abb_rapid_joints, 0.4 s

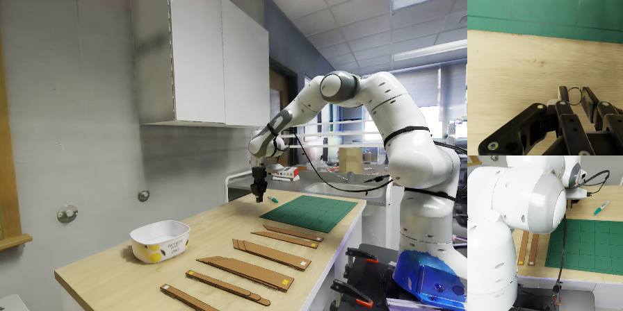R joints -20 27 5 -104 -2 132 -16, 627 -176 55, 1 3 -100, -1 100 3, 18. Camera 49 797 362, 60 -80 -7, -80 -60 -4
MoveAbsJ [-20.4,27.3,4.5,-104.0,-1.5,131.7,-16.3], vmax, fine, tool0;
g_MoveTo 18.0;

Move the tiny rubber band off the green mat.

MoveAbsJ [-18.3,32.3,3.7,-99.6,-3.3,132.3,-13.2], vmax, fine, tool0;
g_MoveTo 0.0;
